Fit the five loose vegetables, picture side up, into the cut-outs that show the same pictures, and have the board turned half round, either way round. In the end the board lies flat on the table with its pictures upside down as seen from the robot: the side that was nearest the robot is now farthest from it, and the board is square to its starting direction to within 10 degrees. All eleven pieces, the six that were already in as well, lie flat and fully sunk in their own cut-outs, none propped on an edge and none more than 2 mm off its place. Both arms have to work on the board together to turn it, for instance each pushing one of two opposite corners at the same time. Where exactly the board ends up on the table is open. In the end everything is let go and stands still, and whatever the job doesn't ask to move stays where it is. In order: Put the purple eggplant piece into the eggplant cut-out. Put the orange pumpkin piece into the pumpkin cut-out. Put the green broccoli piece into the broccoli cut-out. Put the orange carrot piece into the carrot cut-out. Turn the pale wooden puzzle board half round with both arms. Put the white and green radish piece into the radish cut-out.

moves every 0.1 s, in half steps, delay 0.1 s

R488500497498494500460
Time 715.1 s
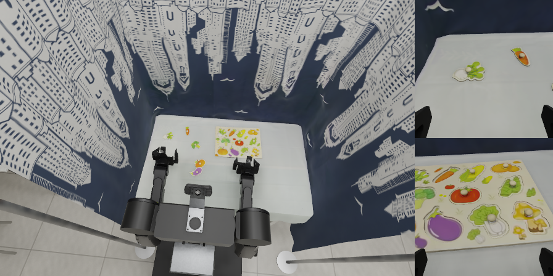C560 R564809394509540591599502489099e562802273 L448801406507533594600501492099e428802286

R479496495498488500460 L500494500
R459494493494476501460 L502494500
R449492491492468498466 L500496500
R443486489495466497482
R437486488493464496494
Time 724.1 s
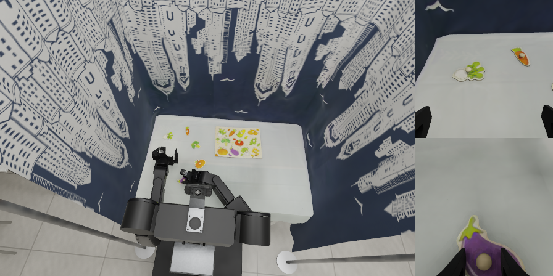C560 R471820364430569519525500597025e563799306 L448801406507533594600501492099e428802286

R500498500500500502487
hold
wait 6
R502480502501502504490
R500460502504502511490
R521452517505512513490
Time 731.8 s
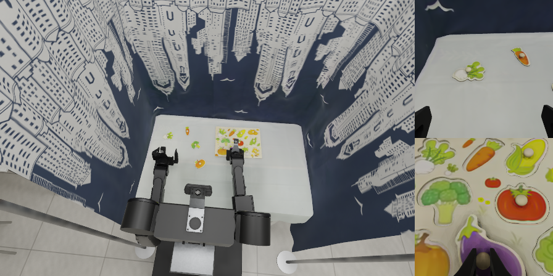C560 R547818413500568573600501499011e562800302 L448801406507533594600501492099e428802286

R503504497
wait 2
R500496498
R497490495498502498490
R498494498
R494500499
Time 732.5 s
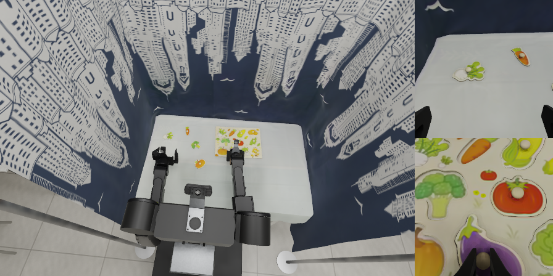C560 R549819412503569572600499497011e562801302 L448801406507533594600501492099e428802286

R496506499
R497508497
R496504499
R496504499
R496502499
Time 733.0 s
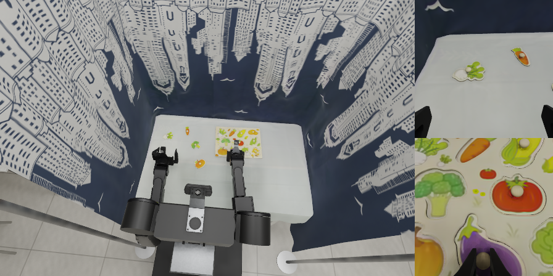C560 R549819412503569573600499497011e562801301 L448801406507533594600501492099e428802286

R496502499
R496502499
R496502499
R496502499
hold
R498500500500500502514
R498498500502500502513
R498476502506500501519
R498456500510500500510
R480436496513490499506
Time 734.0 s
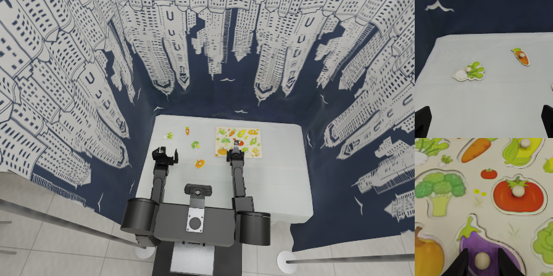C560 R548819411502568573600500497028e562801301 L448801406507533594600501492099e428802286

R463418490516480500500
R446438486510470500500
R433468477500464500500
R456488486498478500500
R458490486498478498500
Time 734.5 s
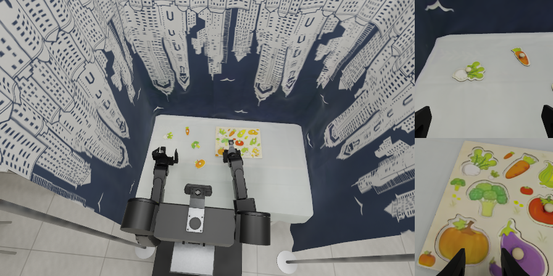C560 R538810408486566574598500518031e565800300 L448801406507533594600501492099e428802286

R441488481497468497500
R456484488498476498500
R457480490500478498500
R442482485498468498500
R455480492500476498500
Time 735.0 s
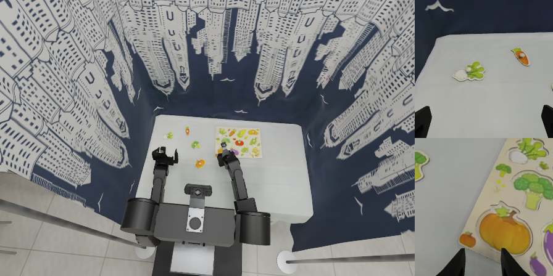C560 R526812401471570565592501539031e567800300 L448801406507533594600501492099e428802286

R457474499503478497500
R444476494501468496500
R455478498502476498500
R457480499501478496500
R445484490497468495500
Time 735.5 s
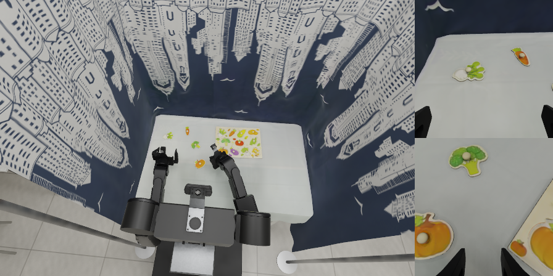C560 R513810397458573555581501559031e569798304 L448801406507533594600501492099e428802286

R455482498501476496500
R461484501501480496500
R455490492499476496500
R452486495501476496500
R463492502503484497500
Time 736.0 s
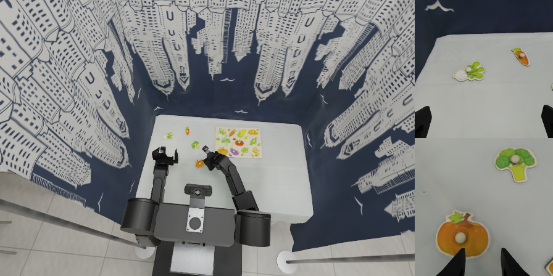C560 R503810392450576542566501575031e569797310 L448801406507533594600501492099e428802286

R467500501502488498500
R467502499500488500500
R473498500502490500500
R478492505502494500500
R482492506
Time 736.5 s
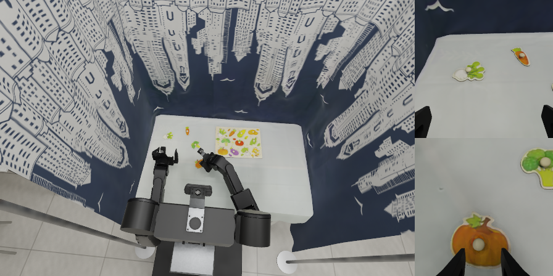C560 R498813390448578536558501581031e568796312 L448801406507533594600501492099e428802286

R482494508
R484498507
R487502505
R489502504
R491496504
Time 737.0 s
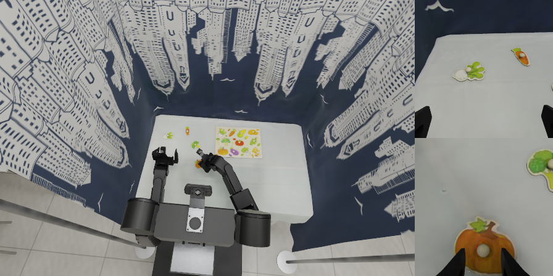C560 R496815390447577536558502582031e568796312 L448801406507533594600501492099e428802286

R490492506
R490490506
R490490506
R490490506
R493494503
R497496503
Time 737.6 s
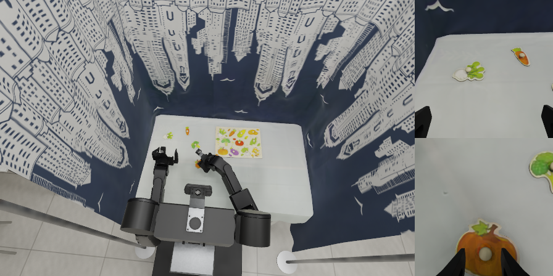C560 R495815390447577536557501582031e567796313 L448801406507533594600501492099e428802286

hold
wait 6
R502508502
R503516503
R506522499
R507518497
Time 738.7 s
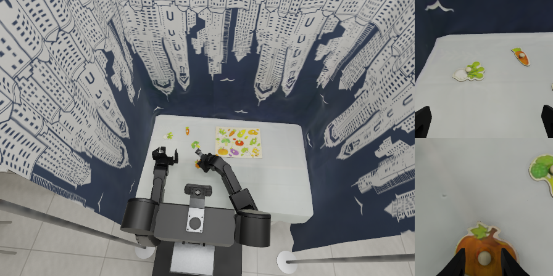C560 R494816391447576537557500582031e567796313 L448801406507533594600501492099e428802286

R509518498
R507522497
R507526495
R508526494
R508522494
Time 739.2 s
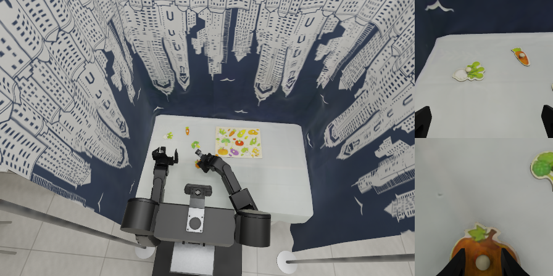C560 R494818391447576537557500582031e567796313 L448801406507533594600501492099e428802286

R508518494
R508514494
R508512494
R508512494
R509508498
R507508497
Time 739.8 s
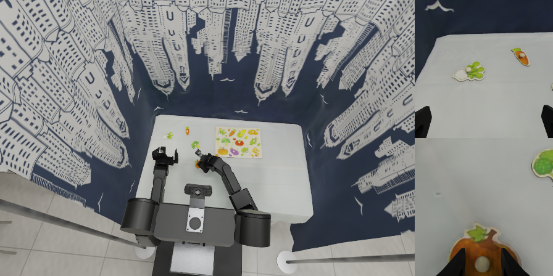C560 R494819391447576537557500582031e567796313 L448801406507533594600501492099e428802286

R505506497
R503504497
R501502496
R501502496
hold
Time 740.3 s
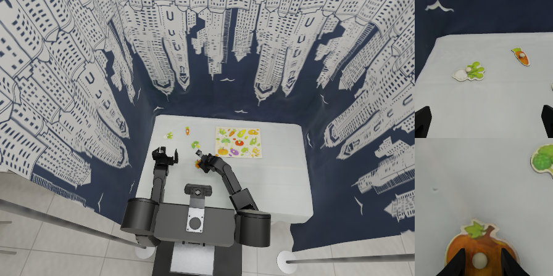C560 R495820391447577537557500582031e567796313 L448801406507533594600501492099e428802286

hold
hold
hold
R500500500500500500475
R500500500500500500475
R500500500500500500487
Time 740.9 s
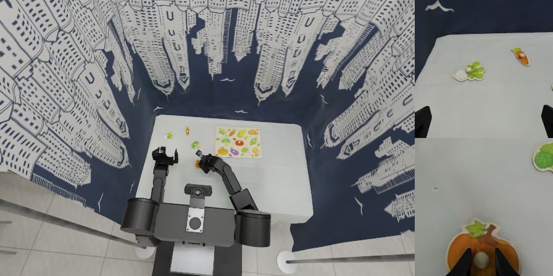C560 R495820391447577537557500582016e567796312 L448801406507533594600501492099e428802286

hold
R500500500500500500495
R500500500500500500495
hold
hold
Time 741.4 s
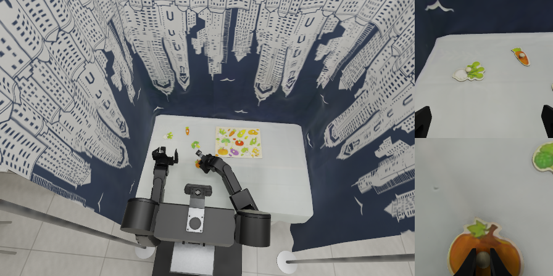C560 R495820391447577537557500582012e568796312 L448801406507533594600501492099e428802286

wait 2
R500480502505500505490
R500460502508500512490
R521454515508514510490
R540452532508528510490
R554468541505536505490
R558486542502540500490
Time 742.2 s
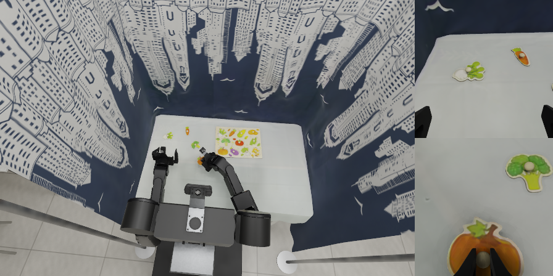C560 R500814395448572546567501574012e568797310 L448801406507533594600501492099e428802286

R554492541500540502490
R547490539499538504490
R546488541500538502490
R548490544500540502490
R546492541499538504490
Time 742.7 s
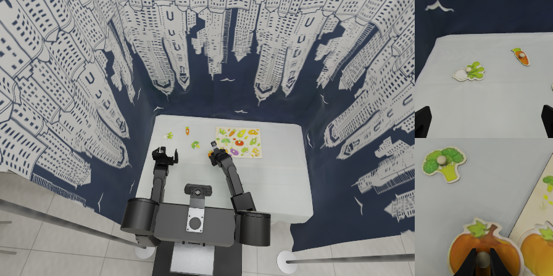C560 R516813404469574560589500546012e565799307 L448801406507533594600501492099e428802286

R537490537499532504490
R528494531500524502490
R521500525500518502490
R519498525500516502490
R517498524502514502490
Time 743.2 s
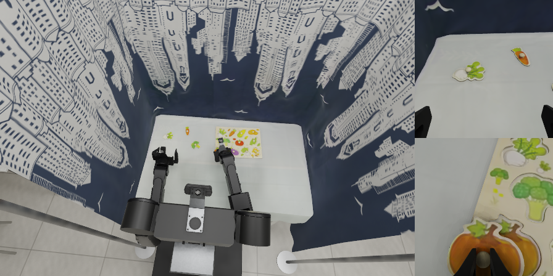C560 R526815409483575564597501524012e561799307 L448801406507533594600501492099e428802286

R511492523502510502490
R504490517502506502490e502494517
R500492516e507494514
R497498512
R504506509
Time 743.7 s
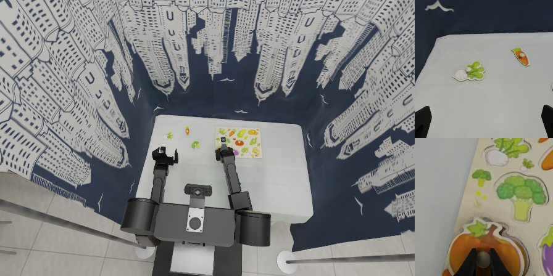C560 R528816411487575565598502517012e560799308 L448801406507533594600501492099e428802286

R505508507
R503506505
R501502504
R501496506
R501496506
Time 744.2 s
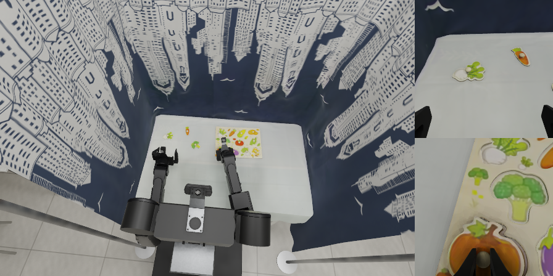C560 R529817412487574566598501517012e561799308 L448801406507533594600501492099e428802286

R499496506
R501498504
R499496504
R499496504
R501496504
R499494504
R499496504
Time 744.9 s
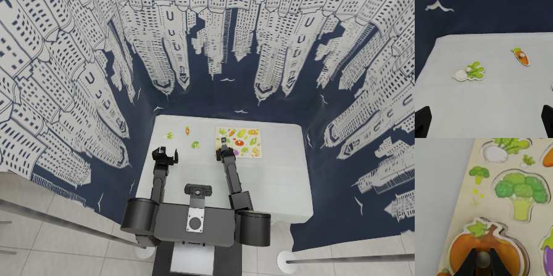C560 R529818412487575565598502518012e561799308 L448801406507533594600501492099e428802286

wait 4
R502500500
R504500499500500498490
R506504499
R509508498
R509512496
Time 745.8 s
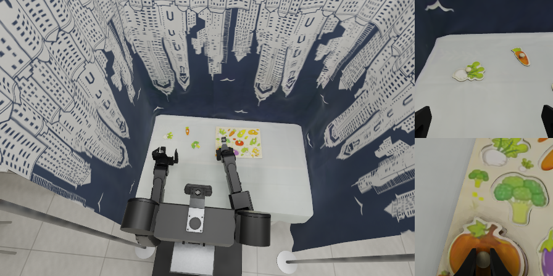C560 R529817412487574566598502518012e561799308 L448801406507533594600501492099e428802286

R507516495
R505514495
R506512493
R504508493
R504508493
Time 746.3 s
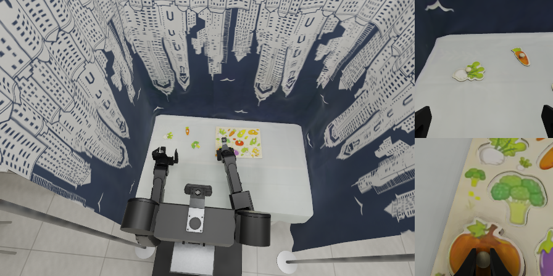C560 R530818413487574566598501518012e562799308 L448801406507533594600501492099e428802286

R502508492
R502508492
R503504497
R503502497
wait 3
R500504498
hold
R498496498
R495488497
R497494497
R498502500
R500508498
R502510498
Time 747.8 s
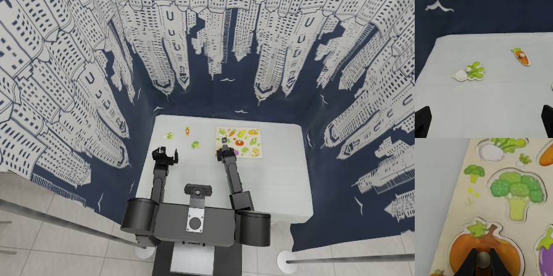C560 R531819412487574566598501518012e562799308 L448801406507533594600501492099e428802286

R502508498
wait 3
R494494499
R492488500
R492492500
R493500503
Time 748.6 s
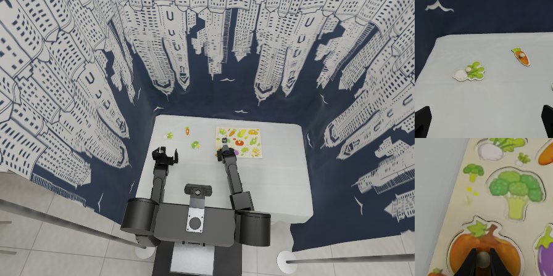C560 R531819412487574566598501518012e562799307 L448801406507533594600501492099e428802286

R496504501
R496506499
R496504499
R498504500
R498504500
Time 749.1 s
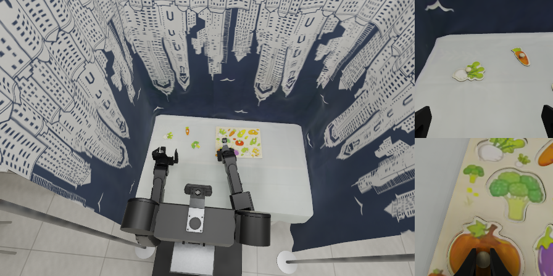C560 R531819412487574566598501518012e562799307 L448801406507533594600501492099e428802286

R498504500
R498504500
R498504500
R498504500
hold
R498504500
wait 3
R496494499496500499490
R492488500
R493490503
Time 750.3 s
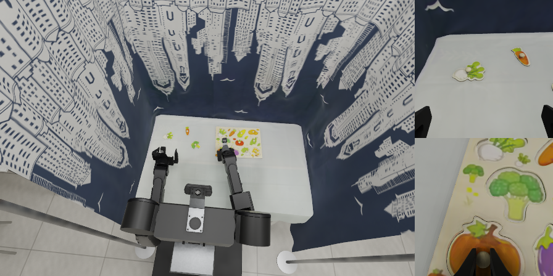C560 R531819412487574566598501518012e562799307 L448801406507533594600501492099e428802286

R495494503
R497498503
R500502502
hold
hold
hold
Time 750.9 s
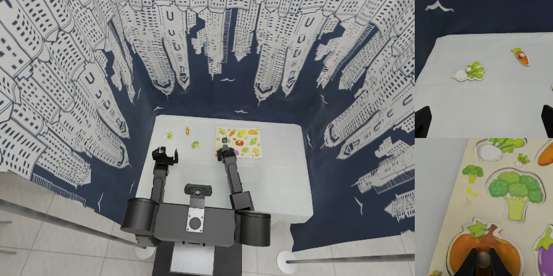C560 R531819412487574566598501517012e562799308 L448801406507533594600501492099e428802286

hold
R496494499
R492486500
R494490499
R496494501
R498498502
R498502500
hold
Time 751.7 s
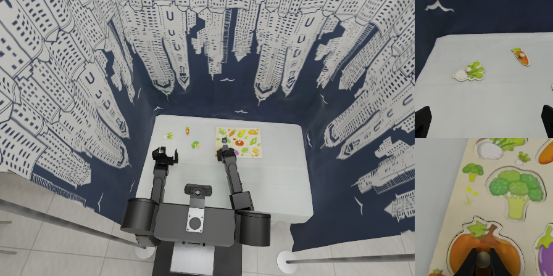C560 R531819412488575565598501517012e562799308 L448801406507533594600501492099e428802286

hold
hold
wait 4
R496494499
R492486500
R494490501
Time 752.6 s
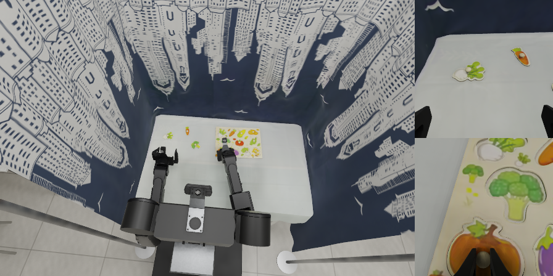C560 R531819412488575565598501517012e562799308 L448801406507533594600501492099e428802286

R495494503
R497498503
R500502502
hold
hold
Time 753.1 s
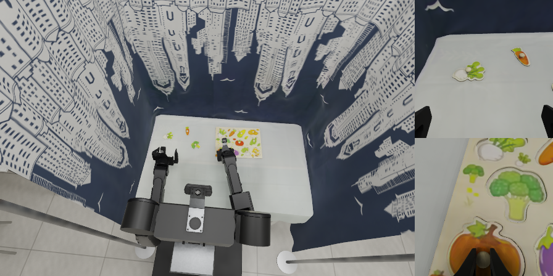C560 R531819412487574566598501517012e562799307 L448801406507533594600501492099e428802286

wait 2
R500500500502500500514
R500498500502500500513
R500480500504500501518
R501456504510500502510
R485428511516492504506
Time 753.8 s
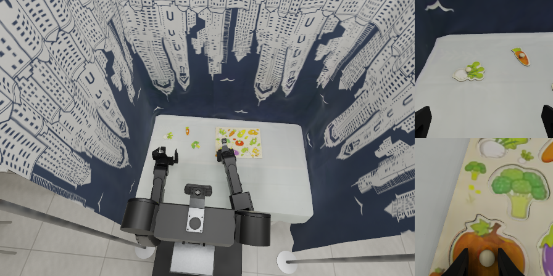C560 R530820411487575565598501518028e562799307 L448801406507533594600501492099e428802286

R471408518520486504500
R450416530518474504500
R438440537510466500500
R436454547507464497500
R438466548503464497500
